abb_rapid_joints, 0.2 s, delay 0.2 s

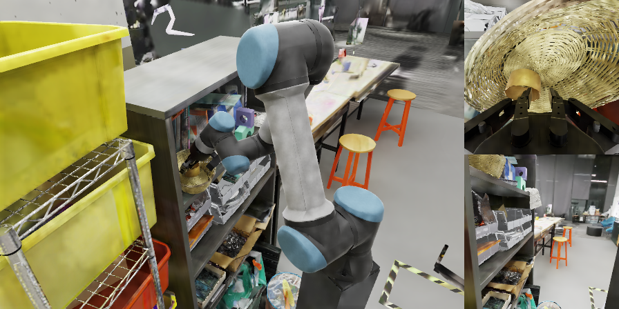R joints -176 -63 127 -185 -74 156, 561 239 46, 49 31 -82, -54 84 0, 32. Camera -353 534 721, 74 -39 -54, -47 -88 0
MoveAbsJ [-176.3,-63.2,126.7,-185.1,-74.0,155.6], vmax, fine, tool0;
g_MoveTo 31.9;

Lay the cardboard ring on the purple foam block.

MoveAbsJ [-176.2,-62.7,126.5,-185.2,-74.0,155.6], vmax, fine, tool0;
g_MoveTo 31.8;
